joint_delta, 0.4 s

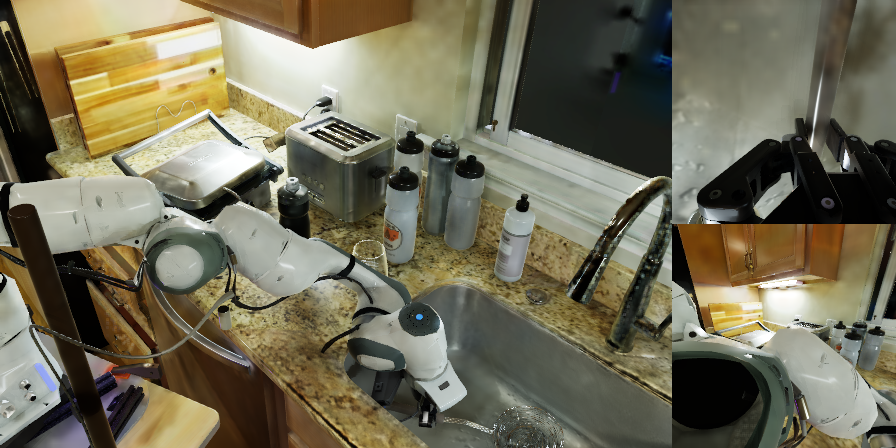R joints -48 89 -20 -49 45 143 -1, 407 -657 -193, 20 -10 -97, 96 19 18, 20. Camera -360 -796 830, 74 35 -57, 43 -90 0

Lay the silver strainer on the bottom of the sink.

R483531511535505502500480
